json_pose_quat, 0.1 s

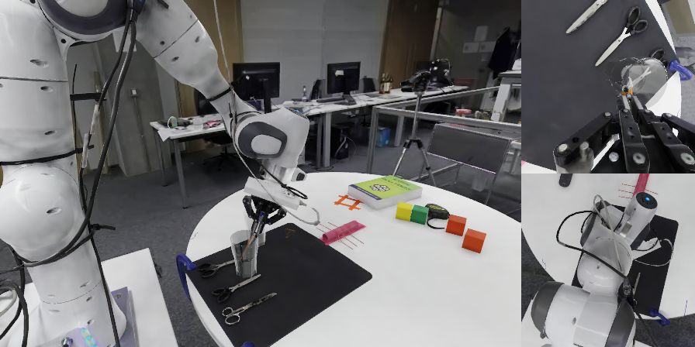R 435 47 136, -27 16 -95, -74 59 31, 7. Camera 132 -586 579, 42 83 -37, 89 -46 -3
{"arm": {"position": [0.435, 0.047, 0.136], "rotation": [0.088, 0.431, -0.888, -0.134], "gripper": 0.007}}

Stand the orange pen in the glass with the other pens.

{"arm": {"position": [0.444, 0.039, 0.190], "rotation": [0.090, 0.430, -0.888, -0.134], "gripper": 0.000}}
